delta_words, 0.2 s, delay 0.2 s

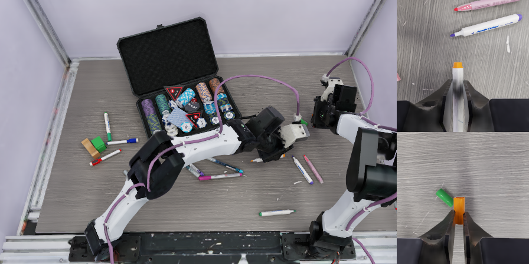R 369 899 565, -2 73 68, 100 6 -4, 11. L 223 890 430, 70 70 11, 18 -3 -98, 12. Camera 951, -3 86 50, 100 3 0

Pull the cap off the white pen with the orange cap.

R right 12 down 16 away 17 tipaway 2 ccw 3 tipright 3 close 11 L right 14 down 25 near 8 tipaway 2 cw 6 tipleft 1 close 12
